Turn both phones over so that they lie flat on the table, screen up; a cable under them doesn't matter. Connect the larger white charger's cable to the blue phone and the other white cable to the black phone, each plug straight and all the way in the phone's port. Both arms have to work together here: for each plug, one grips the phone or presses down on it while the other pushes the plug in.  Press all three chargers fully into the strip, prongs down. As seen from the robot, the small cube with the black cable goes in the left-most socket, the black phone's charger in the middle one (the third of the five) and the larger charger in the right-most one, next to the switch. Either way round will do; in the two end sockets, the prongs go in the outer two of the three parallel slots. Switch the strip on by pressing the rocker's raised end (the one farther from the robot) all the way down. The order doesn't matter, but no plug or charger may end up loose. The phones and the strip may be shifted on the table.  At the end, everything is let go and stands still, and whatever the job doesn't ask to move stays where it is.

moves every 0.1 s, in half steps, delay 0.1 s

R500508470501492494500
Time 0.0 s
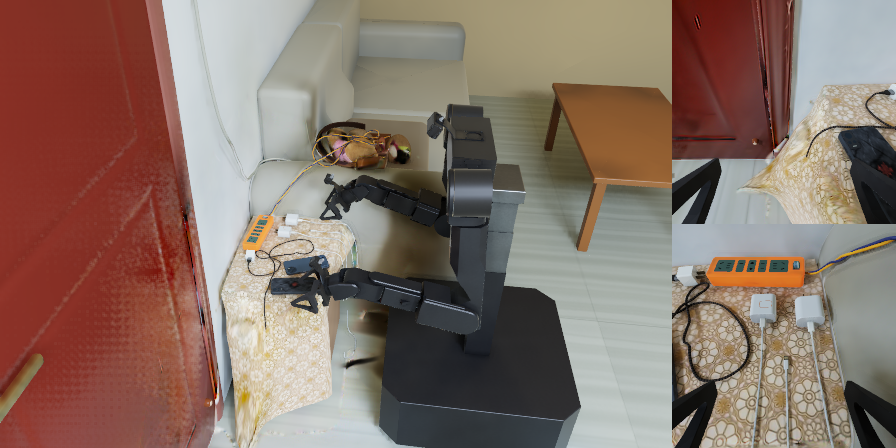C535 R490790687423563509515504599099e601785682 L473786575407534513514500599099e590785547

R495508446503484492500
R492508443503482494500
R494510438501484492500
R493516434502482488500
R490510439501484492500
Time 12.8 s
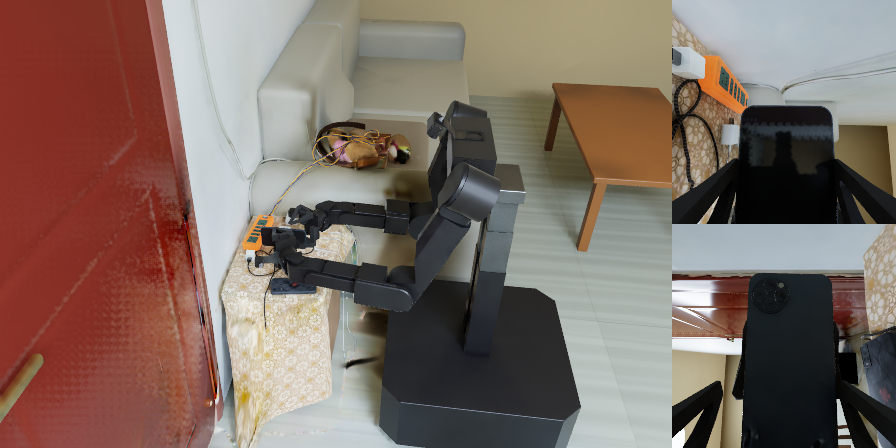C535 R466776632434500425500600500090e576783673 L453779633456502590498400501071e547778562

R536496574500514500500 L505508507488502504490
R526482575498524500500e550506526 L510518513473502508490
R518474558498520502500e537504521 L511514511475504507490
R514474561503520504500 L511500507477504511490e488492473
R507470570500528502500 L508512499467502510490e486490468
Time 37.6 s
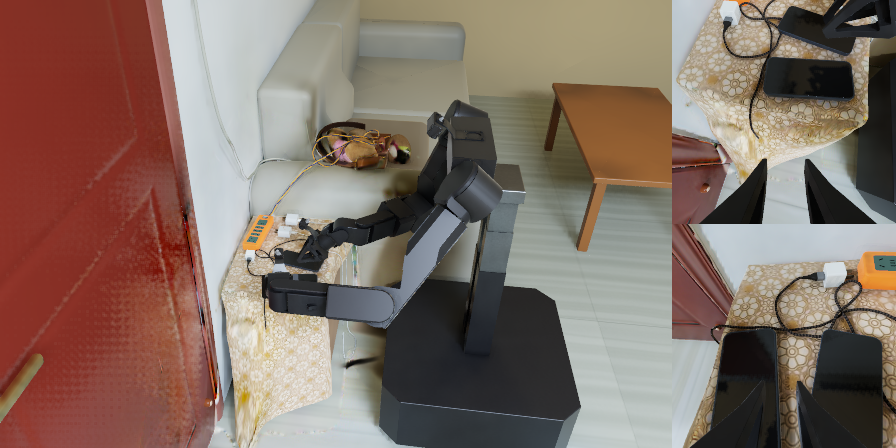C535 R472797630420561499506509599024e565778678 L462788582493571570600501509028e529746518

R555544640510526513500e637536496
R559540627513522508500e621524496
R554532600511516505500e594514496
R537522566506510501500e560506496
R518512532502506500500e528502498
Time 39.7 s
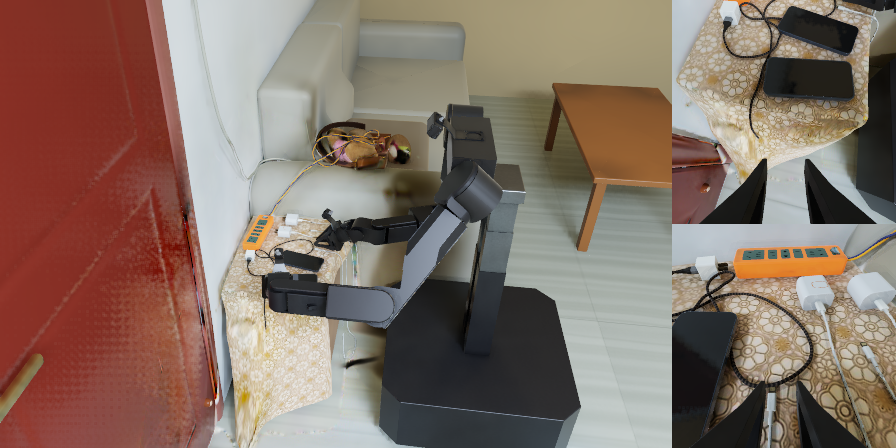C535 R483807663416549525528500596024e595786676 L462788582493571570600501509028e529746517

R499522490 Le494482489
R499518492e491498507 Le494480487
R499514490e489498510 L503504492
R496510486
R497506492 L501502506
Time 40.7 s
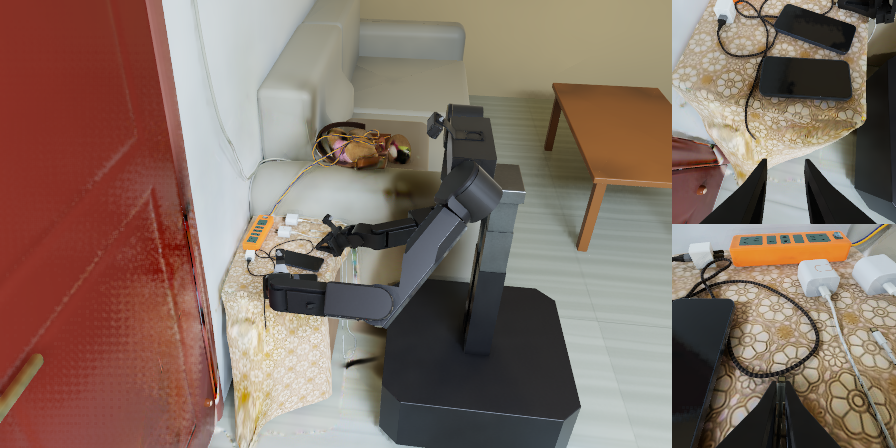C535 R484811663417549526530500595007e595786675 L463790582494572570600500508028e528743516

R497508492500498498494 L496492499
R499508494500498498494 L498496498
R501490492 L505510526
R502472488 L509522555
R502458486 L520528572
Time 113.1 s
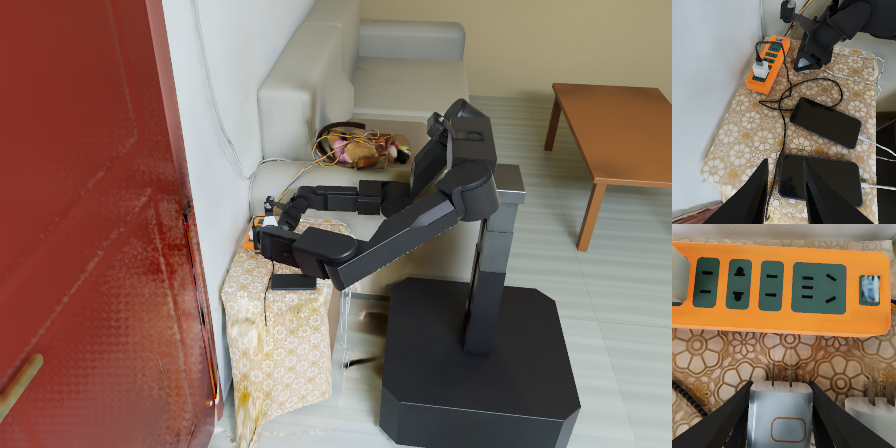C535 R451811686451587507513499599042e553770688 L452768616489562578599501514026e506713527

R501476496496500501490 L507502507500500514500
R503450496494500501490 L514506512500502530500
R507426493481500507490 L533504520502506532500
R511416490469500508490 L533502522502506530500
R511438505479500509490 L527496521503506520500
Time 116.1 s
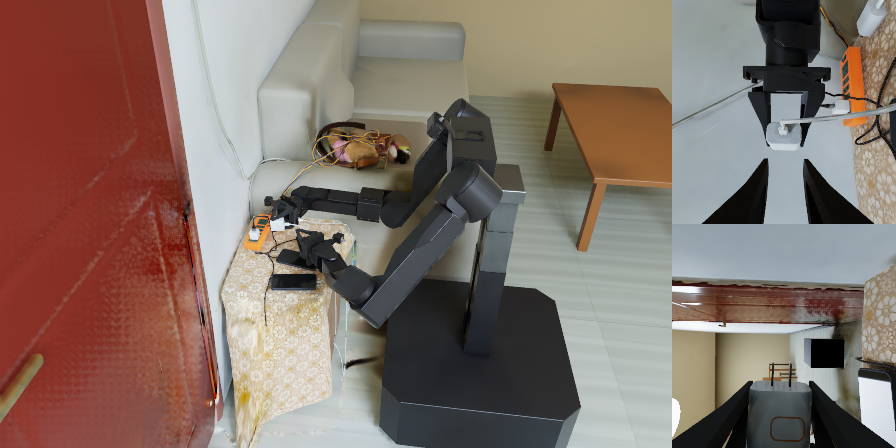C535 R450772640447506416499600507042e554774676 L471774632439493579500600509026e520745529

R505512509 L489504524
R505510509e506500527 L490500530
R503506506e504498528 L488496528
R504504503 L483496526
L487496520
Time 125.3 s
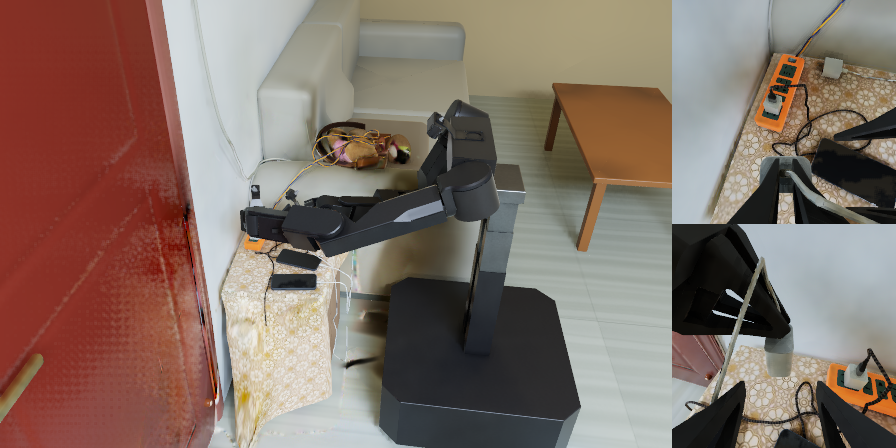C535 R449775642407534487486500599055e561776683 L439771642490565576599500513010e499718561

R474512501
R482520500
R482518502
R482514500
R484508502
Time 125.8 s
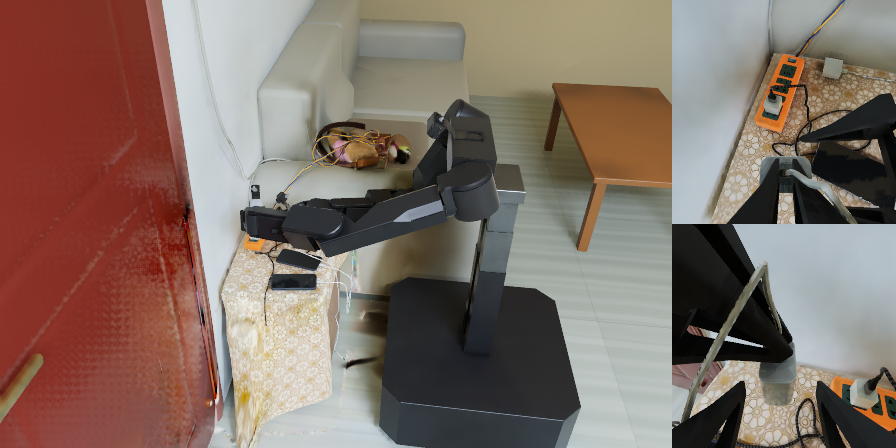C535 R443777641407534488487499599055e556774681 L439771642490565576599500513010e499718561

R484510502
R484510502e483488506
R484508500e483488506
R490506503
R491510509
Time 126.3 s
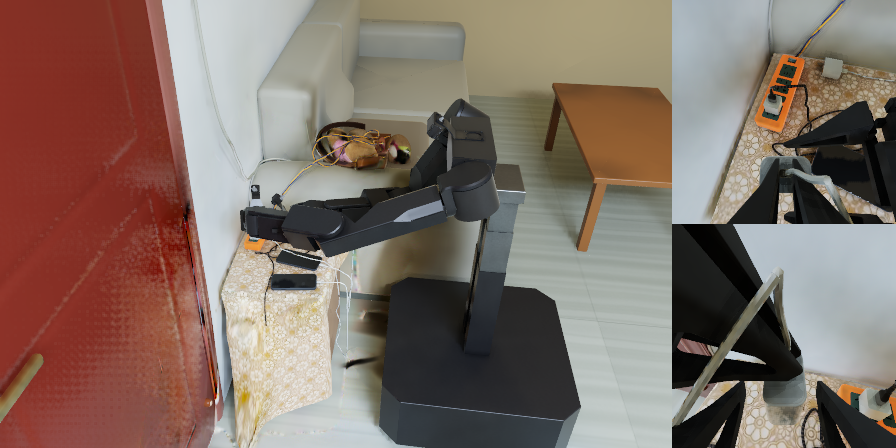C535 R439778639407533487486500599055e552772681 L439771642490565576599500513010e499718561

R491512509
R493510509
R497504504
R499502504
R498502502
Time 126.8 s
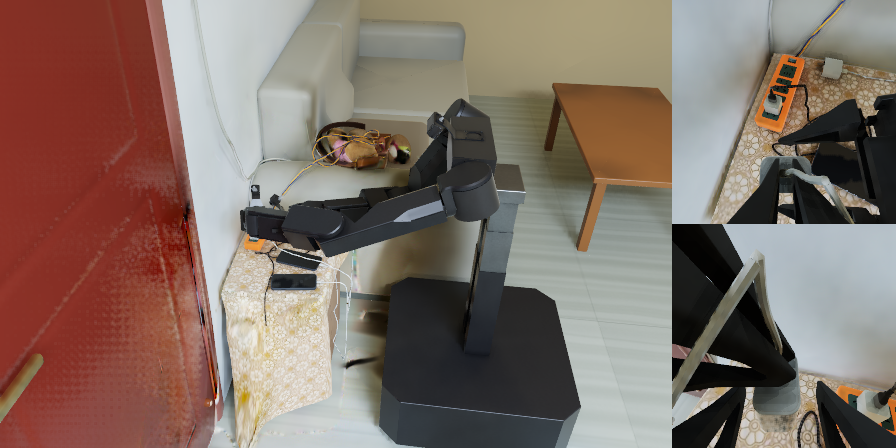C535 R438779640407534488487499599055e551771681 L439771642490564576599500513010e499718561

R499502504
R499502504
R499502504
R499502504
R499502504
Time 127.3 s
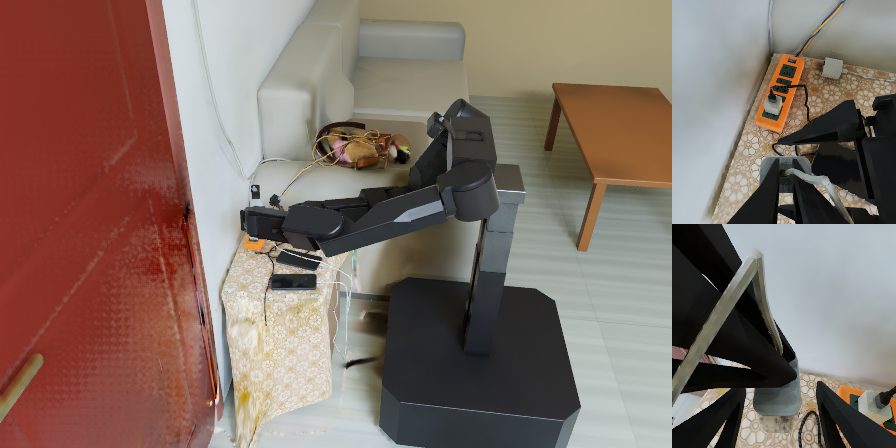C535 R438779640407534488487500599055e551771681 L439771642490564576599500513010e499718561

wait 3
R500500502500500500460
R500500502500500500460
R500500502500500500472
R500500502500500500486
R500500500500500500486
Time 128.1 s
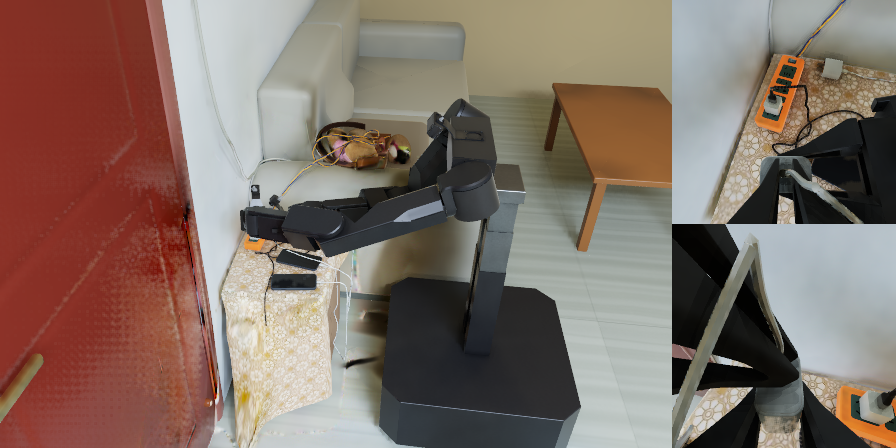C535 R438779640407534487486500599027e551771681 L439771642490564576599500513010e499718561

R500500500500500500486
L500500500500500500514
L500500500500500500513
L500500500500500500511
hold
hold
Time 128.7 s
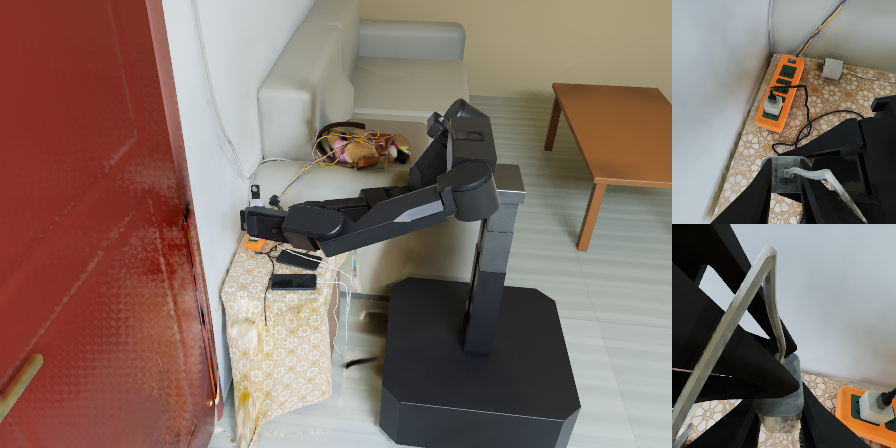C535 R438779640407534487486500599027e551771681 L439771642490564576599500513021e499718560

hold
L504486481
L507472463
R505486526500508500490 L515474448
R511470553500516500490 L523490446
R515456567500518502490 L533502457
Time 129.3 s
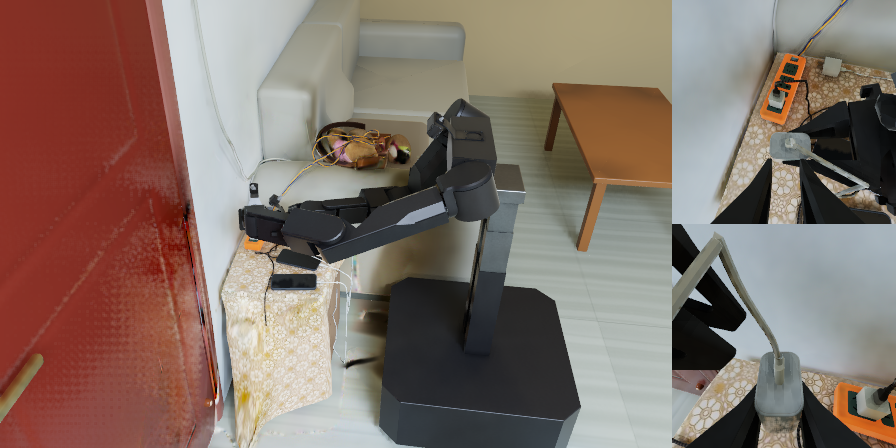C535 R438779642407536490489500599027e551771681 L439765635488564576599501514021e500717552

R512458579501520504490 L545520458500504498506
R511468581501520504490 L550526451499502496506
R512476573502516502490 L547524447
R506488576502516502490 L546520448
R499496585502516502490 L546518452
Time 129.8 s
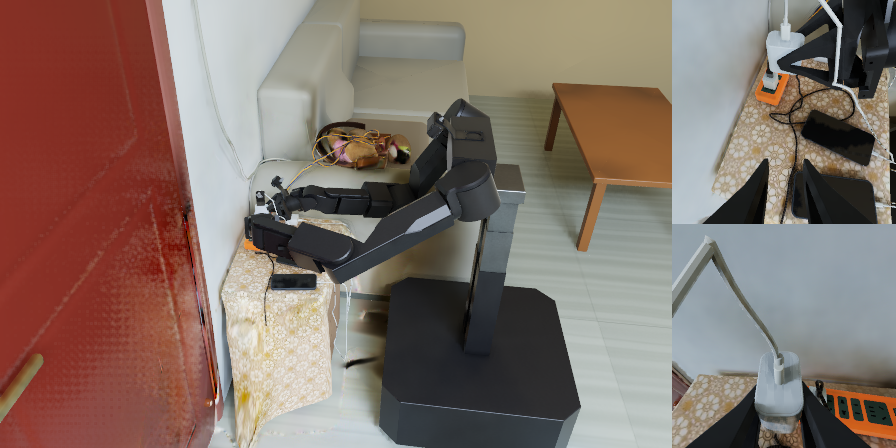C535 R439770658406534503504501600027e552771686 L446766623488565576599501514026e504720537

R495504585502516500490 L546520452
R494508590502516500490 L532520468
R491514588502518498490 L522516487e514522486
R492510576500516498490 L517510504e508520499
R486522550500508500490 L517512508
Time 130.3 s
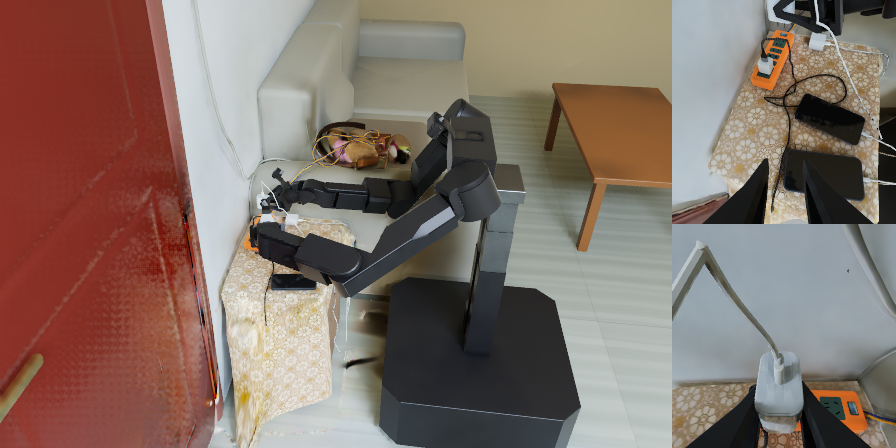C535 R438772675408535515516500599027e554770691 L450766615488564576599501515026e509722528

R484542530 L517518506
R485566522 L517518504
R487574520 L512516502
R487566512 L506508501
R487554508
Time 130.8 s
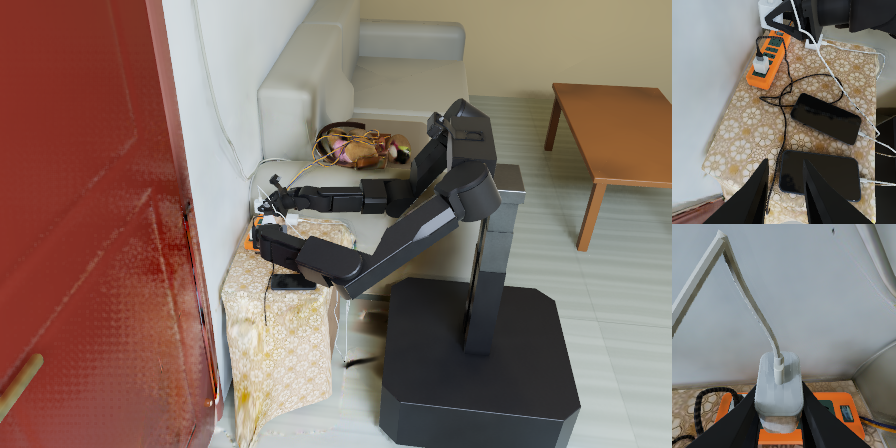C535 R434783682407534517518499598027e553769691 L452768615489564576599500514026e509724528

R488542498
R491524493
R495520495
R494518497
R494520497
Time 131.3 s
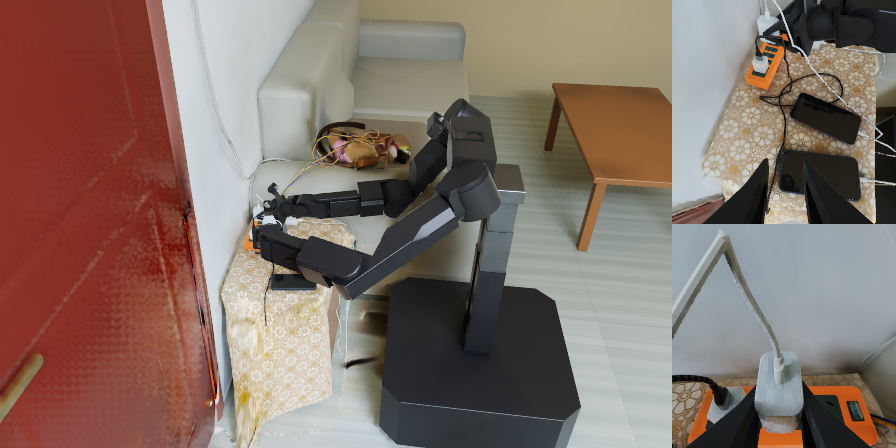C535 R432791683408535518518499598027e551769690 L452768615490565576599500513026e509724528

R493518495
R493514495
R493514495
R495514495
R497512494
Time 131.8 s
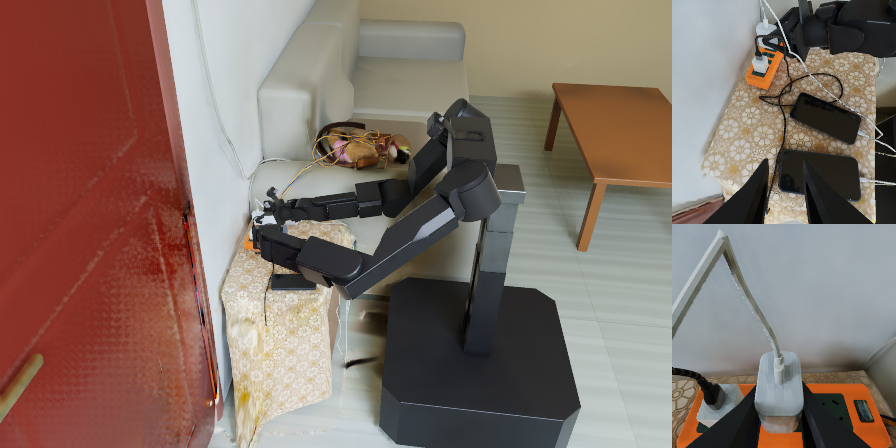C535 R431795683408535518518499598027e550768689 L452768615490565576599500513026e509724528

R497506494
R497500494
R497496494
R497496492
R497496492
R497496494
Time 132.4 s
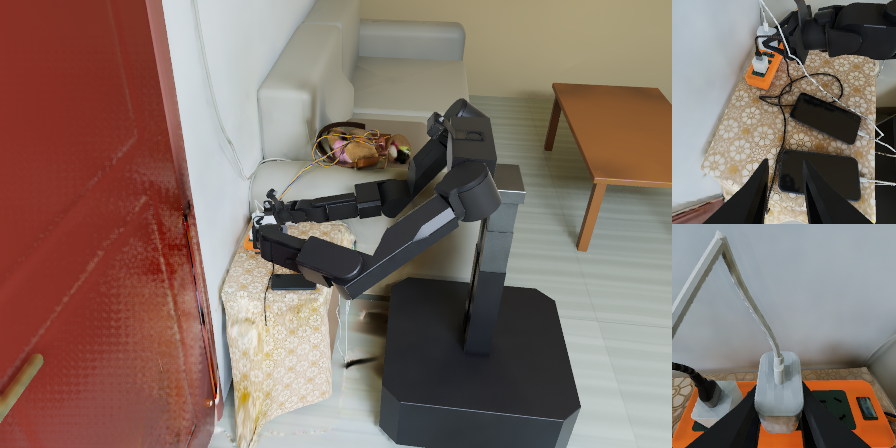C535 R431796683408535518519499598027e550768689 L452768615490565576599500513026e509724528

hold
hold
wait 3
R500500498502498502490
R499502496
R501504496
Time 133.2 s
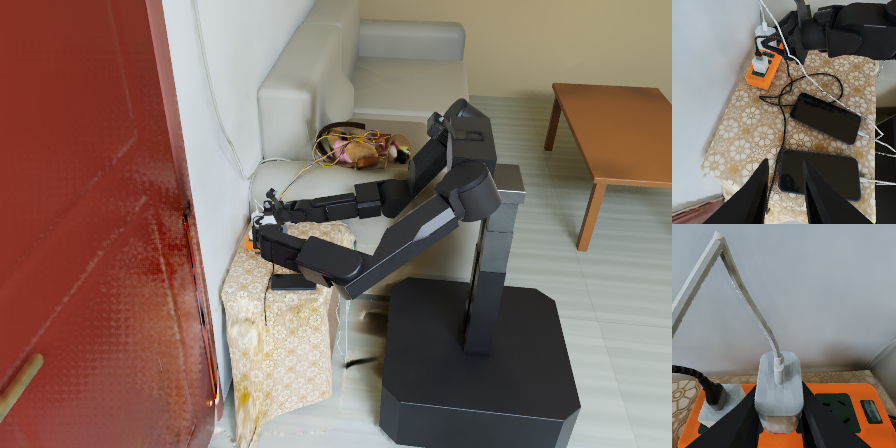C535 R431796682408534517518500598027e550768688 L452768615490565576599500513026e509724528

R501504496
R501502496
R501502496
R501504496
R501502496
R501504496
R502504498
R502504498
R502504498
R502504498
R502504498
R502504498
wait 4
R500504500
R502508502
R502514502
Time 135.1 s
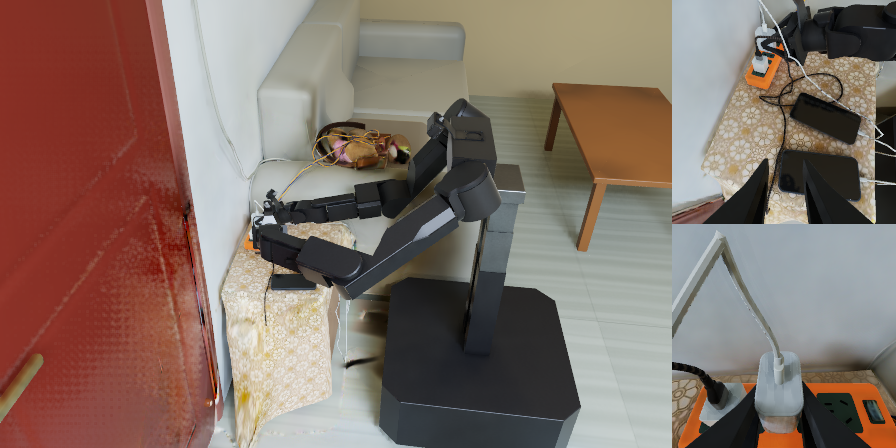C535 R431796682407534517518500598027e550768688 L452768615490565576599500513026e509724528

R500516500
R502522500
R506526501499500496490
R512530502
R515534504497502494490
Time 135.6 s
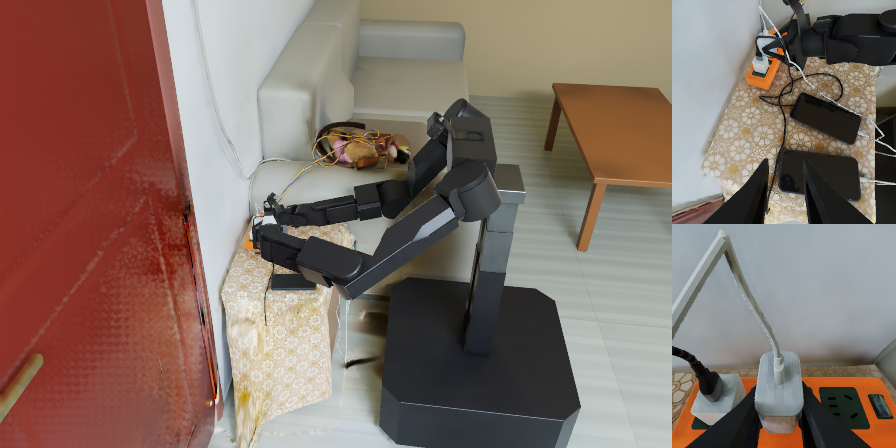C535 R431800682407534517518499598027e549768688 L452768615490565576599500513026e509724528

R517538504497502494490
R523548505497502492490
R523546505497502490490
R527554506496502488490
R531562506496502486490
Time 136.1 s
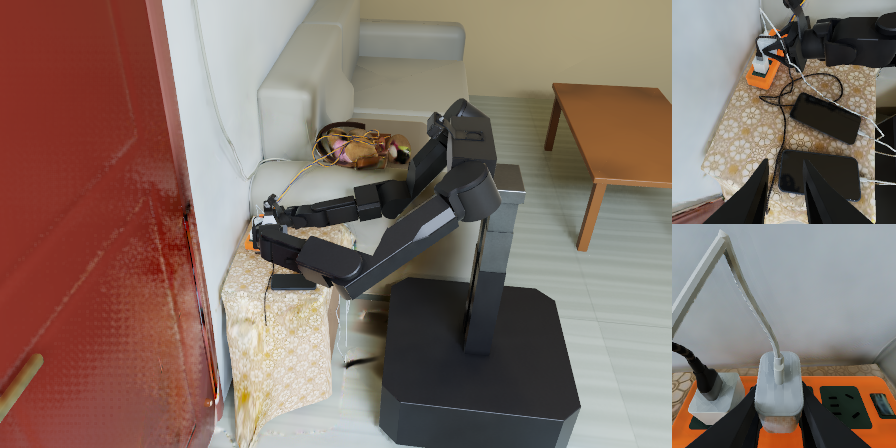C535 R431800681407532517518499598027e549768687 L452768615490565576599500513026e509724528

R535568507496502486490
R533568508496502486490
R535572507496502484490
R539578507496502484490
R541580507498502482490
R541580509498502482490
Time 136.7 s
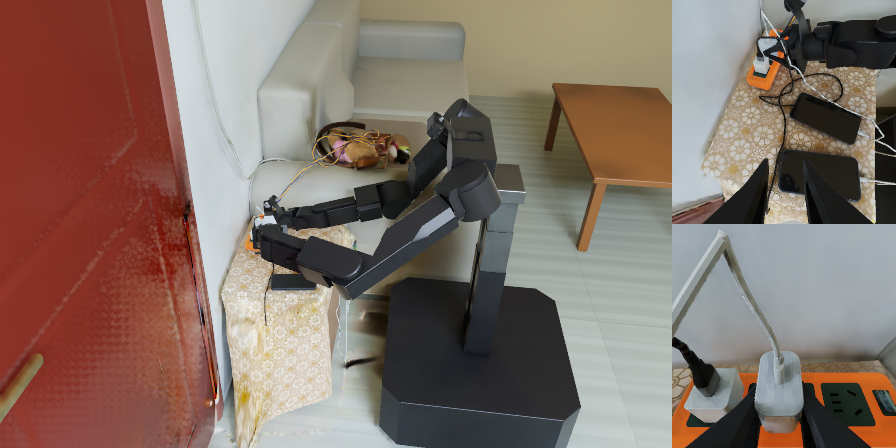C535 R431802681407532516517499599027e550769687 L452768615490565576599500513026e509724528

R541582509498502482490
R541582509498502482490
R541582509498502482490
R541582509498502482490
R541582509498502482490
R541582509497502480490
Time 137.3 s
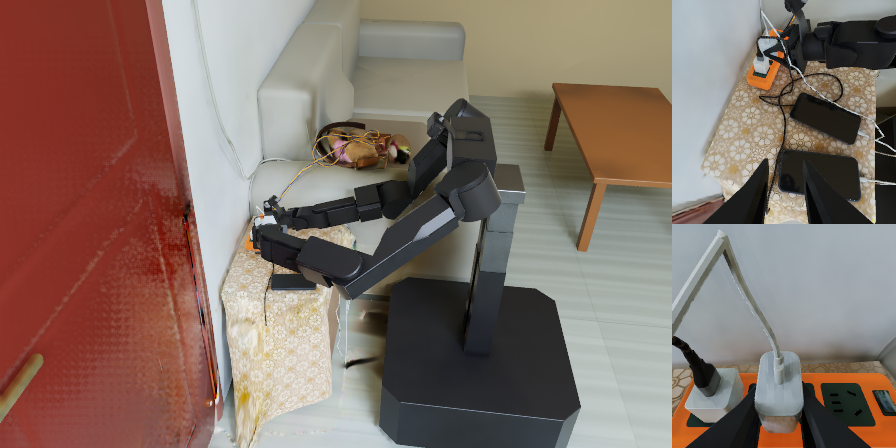C535 R431801681406531516517499599027e550769687 L452768615490565576599500513026e509724528

R541582509497502480490
R541582509497502480490
R541582509497502480490
R531558508498502484490
R519536508498502488490
R507512505499502494490
R495490505500502498490
R495490505500502500516
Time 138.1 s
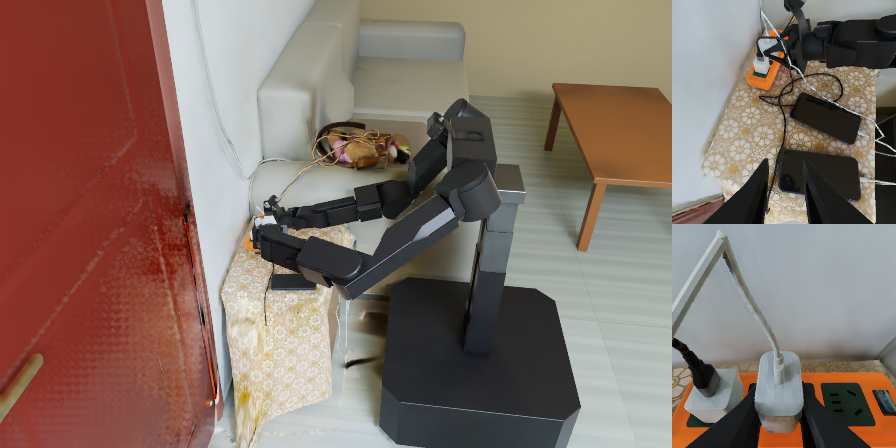C535 R431802681407533516517500599027e550769687 L452768615490565576599500513026e509724528

R496490503500502500516
R520488499500502500514
R536480495
R537474493
R548470496500498502519
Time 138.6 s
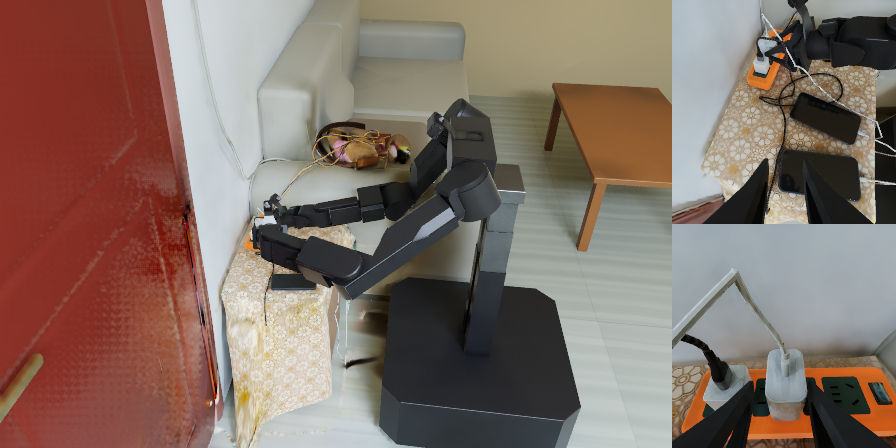C535 R434799679408534517518501598041e553771687 L452768615490565576599500513026e509724528

R555454503502500502518
R538458509503500506511
R515474508
R502488514
R502492516
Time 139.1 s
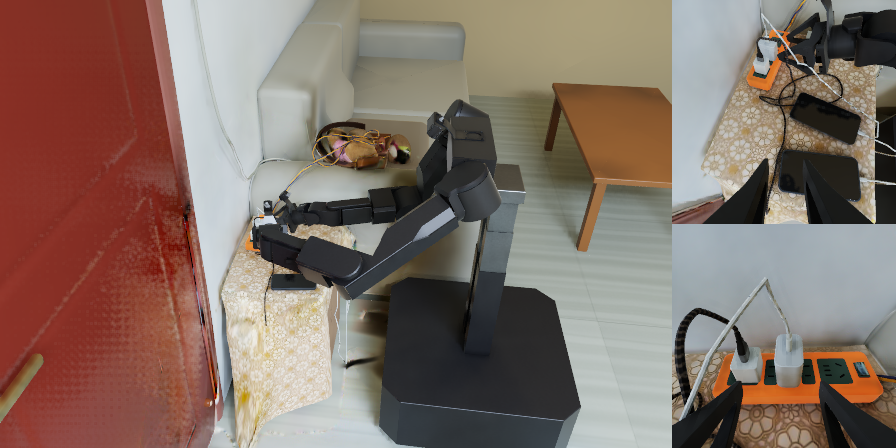C535 R442795677407534516518501598059e561775688 L452768615490565576599500513026e509724528

R502494516
R502494518
R502496514
R501498508
hold
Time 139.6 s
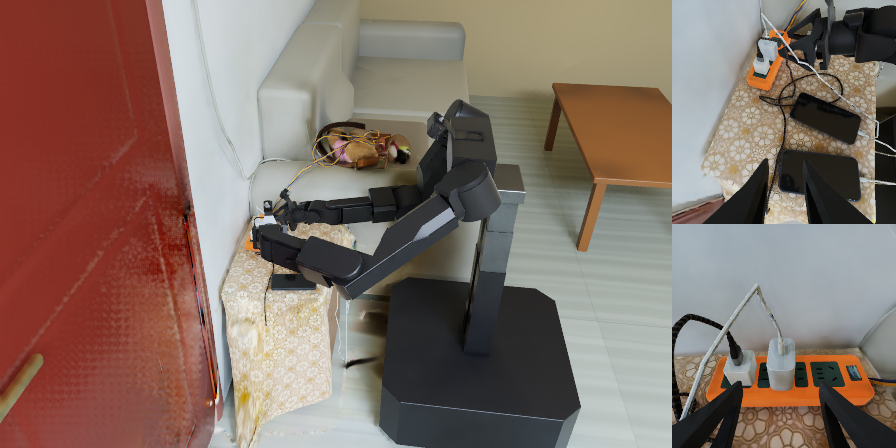C535 R442794679407533517518500598059e561775689 L452768615490565576599500513026e509724528

hold
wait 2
R501502504500500498500e500500500
R501504510499500492500e500500500
R505504520496502486500e500500500
R504502534495504480500e500500500
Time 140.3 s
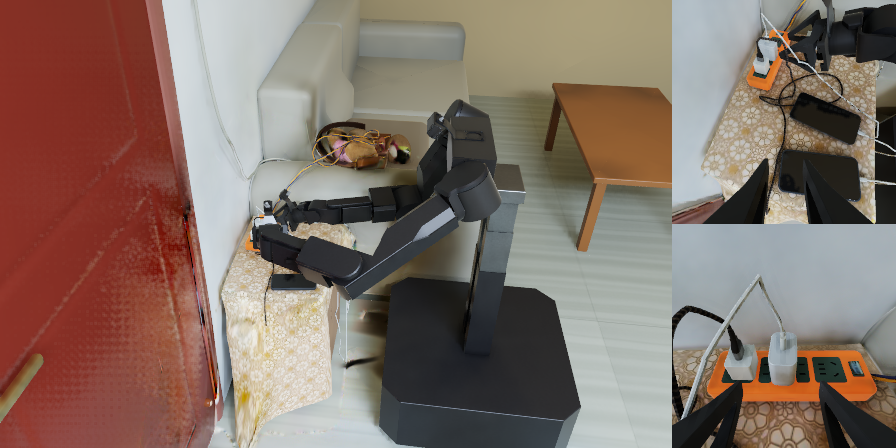C535 R443795679409538516517500599059e561775689 L452768615490565576599500513026e509724528

R507500539493504477500e500500498
R512500547492506473500e500500498
R518500548492506471500e499500496
R522496545490506469500e497500494
R526492547490508469500e493500493
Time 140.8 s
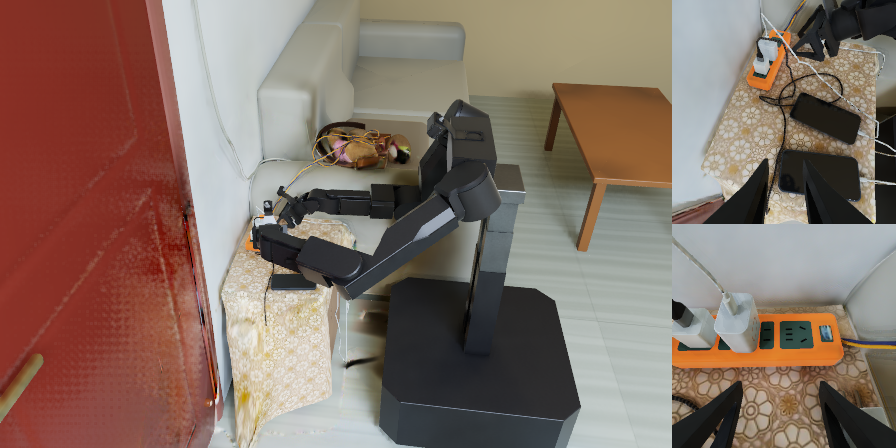C535 R450801688425564515519500598059e563775690 L452768615490565576599500513026e509724528

R528486545490508471500e493498493
R530488540490506473500e493498493
R531488534491506477500e493500493
R528488527493506479500e493500491
R518488518494504485500e493498491
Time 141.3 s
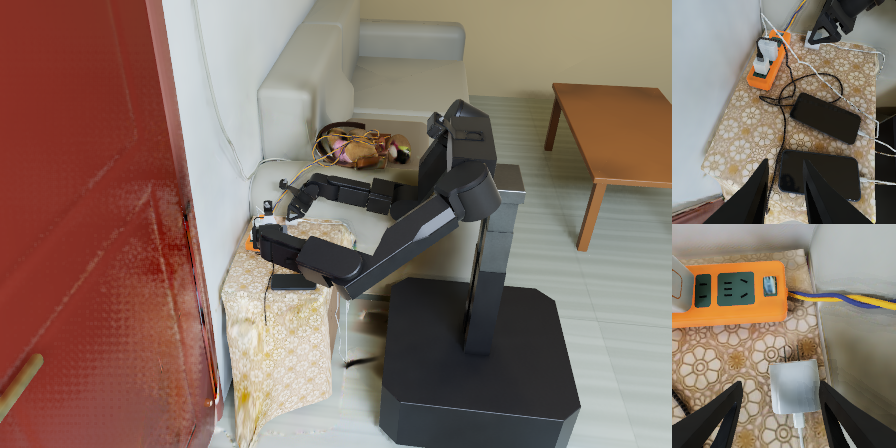C535 R462803701450585514524499597059e563775690 L452768615490565576599500513026e509724528

R505488507495504495500e491498491
R496488497e493498491
R493492491
R492492489
R493494491
R493494491
R491494491
R493494491
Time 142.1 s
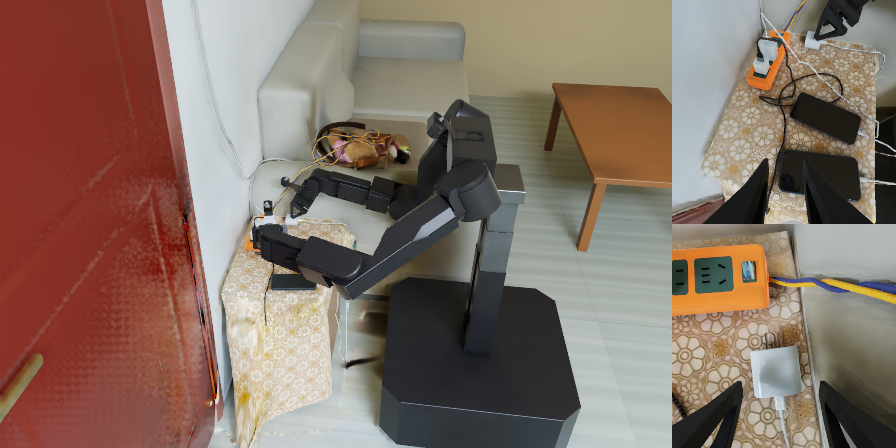C535 R463802702452587513526499597059e563775690 L452768615490565576599500513026e509724528

R495496495
hold
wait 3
R488518498
R476536499500502500500
R474548499
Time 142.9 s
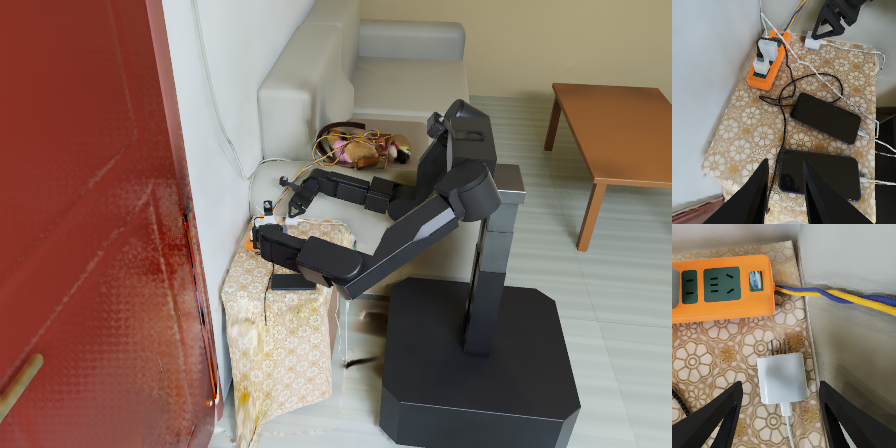C535 R460802702450586513526500597059e562775689 L452768615490565576599500513026e509724528

R482552500497502494500
R492538503
R496524503
R498514500
R498510500
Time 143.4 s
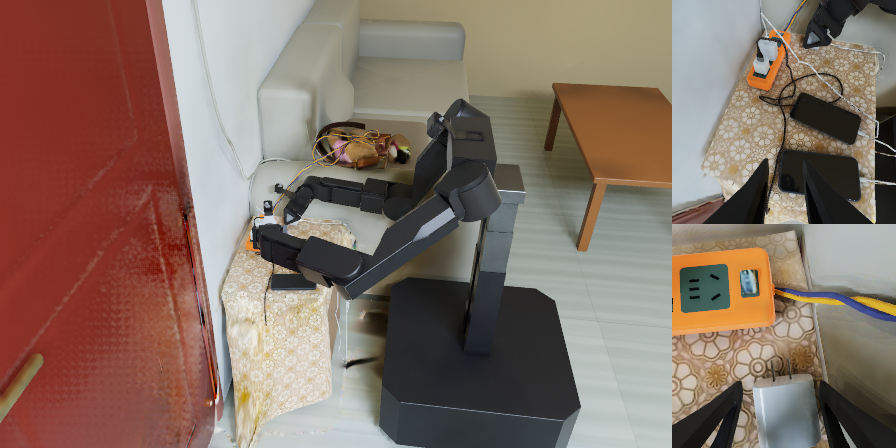C535 R457809702452587513527500596059e558773688 L452768615490565576599500513026e509724528

R498508500
R498506500
R500504500500500500471
R500504500500500500471
R502506500500500498482
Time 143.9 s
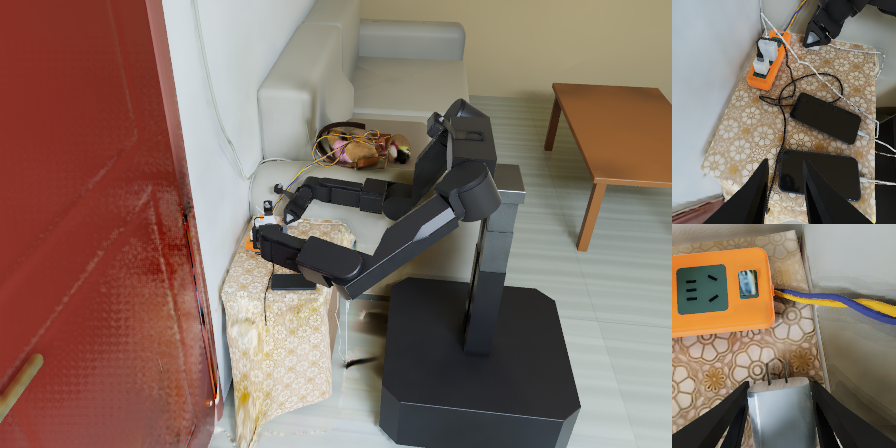C535 R456809702452587513527500596047e557773688 L452768615490565576599500513026e510724527

R502504500500500498484
R502504500500500498484
R500504500500500500484
R500480498 L507502507500502516500
R501458496496500499490 L514502512500502530500
R496432484484498504490 L533498518502506532500
R487410476473498510490 L529498506501504534500
R484420484479500511490 L517494494501502522500
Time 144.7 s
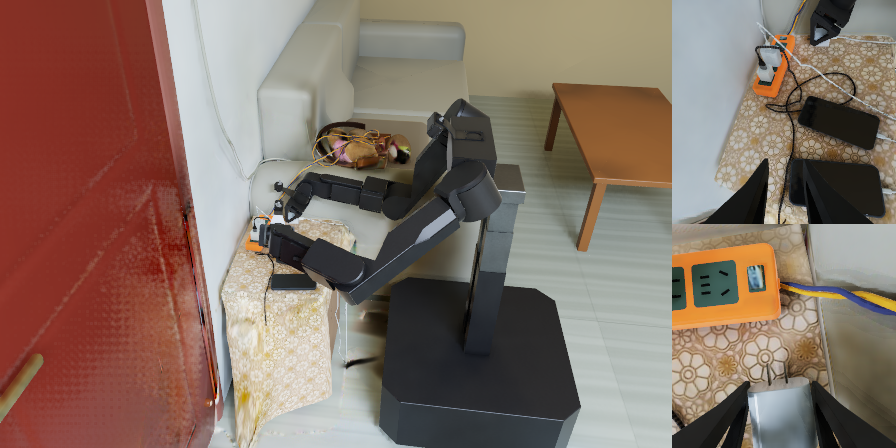C535 R458805700456589506527507596047e557773688 L454770620478562575597520512026e512728526

R481422478478500513490 L520494495499502524500
R490426467469498508490 L514494500499500534500
R491440479481498509490 L524496499503504520500
R486444474479498511490 L524500499501504520500
R493452461469498508490 L514498498498500533500
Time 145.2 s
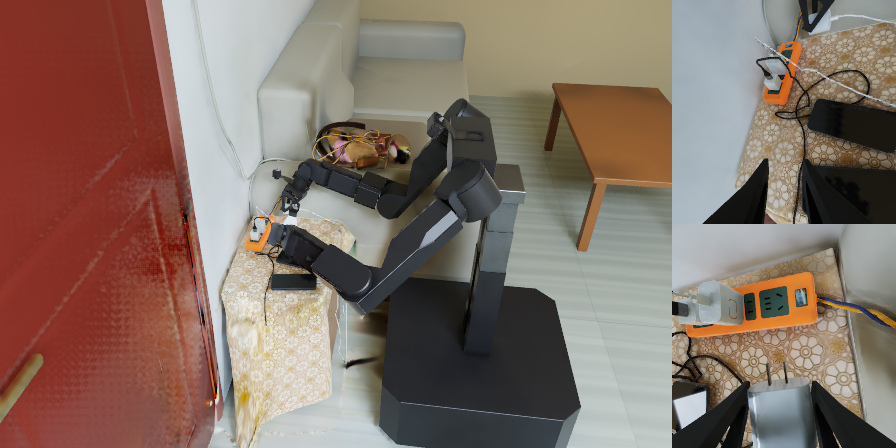C535 R456791693452587486526529592047e554772686 L457770622466555576590542511026e516733522

R491458447463500509490e492498487 L527502503499502534500
R488460443463500509490e495498491 L533504506501504534500
R493468450471496506490 L531504506499504534500
R494468440467496508490 L531506502499504534500
R492466437463498509490 L531508504499504534500e527530490
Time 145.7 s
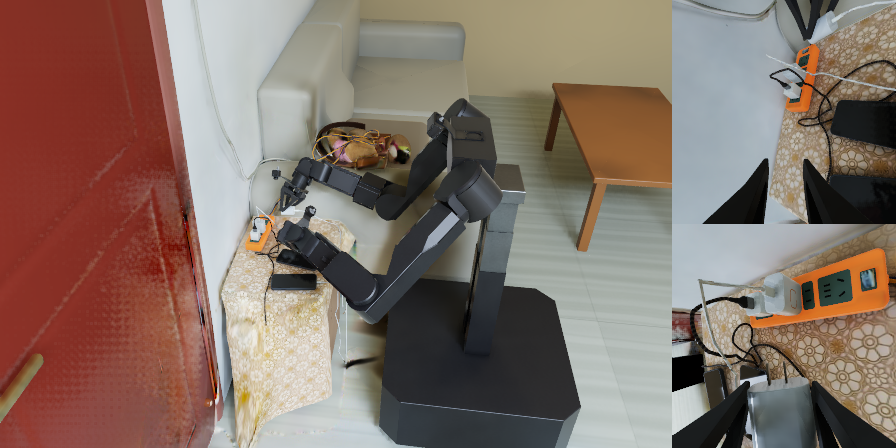C535 R455786680450577460524557579047e553772682 L460770625450541576572569510026e520738521

R494468442463498507490e501502494 L529510502498502533500e527532492
R493468448463500507490e503502508 L529508506500502532500
R498480452472496504490 L526500513501502534500
R500482456468498504490 L530502516500504532500
R499482450464498505490 L535510520500506532500
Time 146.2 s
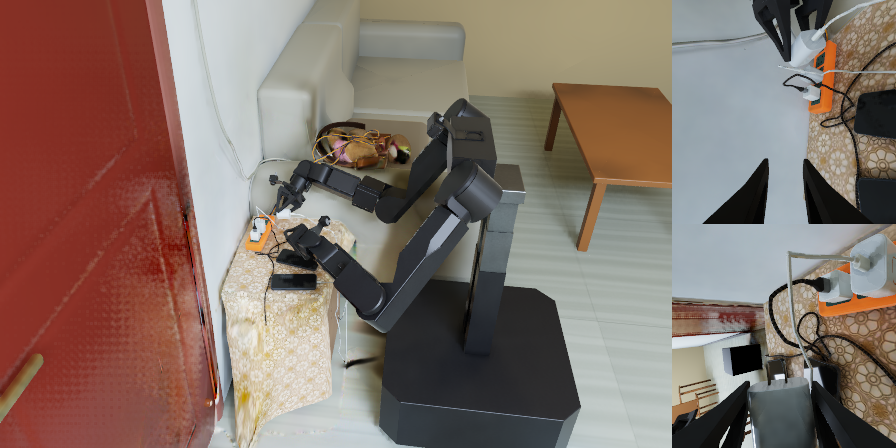C535 R453778665448556436519581555047e552772678 L464770626438523575544589509026e525745521

R500486437462498503490e509508491 L533508524500506532500
R500486439462498503490e510506501 L529510522500504532500
R507498445472494502490 L525512519498502533500
R506502453468498500490 L520520513498500531500
R504502467478498499490 L511522505498500516500
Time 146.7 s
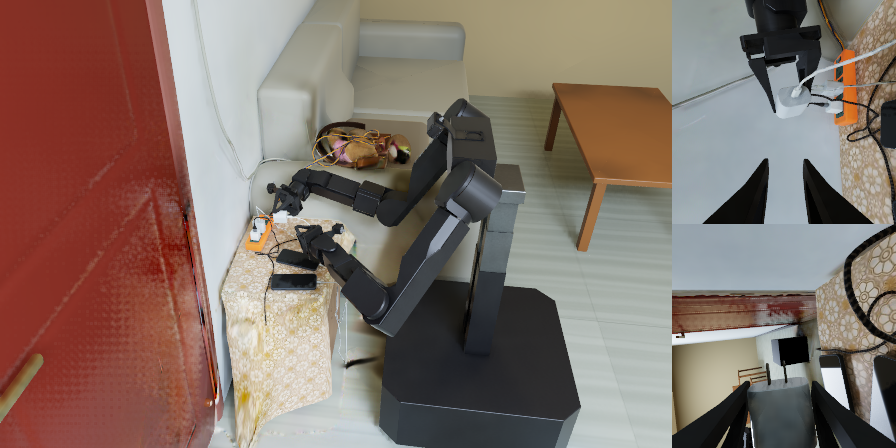C535 R452772651447530421515595526047e552773674 L472769631437501578512599508026e528751523

R505500465480498501490e511506509 L501522506497500508500
R503496473480500501490e513506522 L495512507497500510500
R511510474490496499490 L496510513497500510500
R507510489490498499490 L499512510497500508500
R505508495e509502525 L493510509
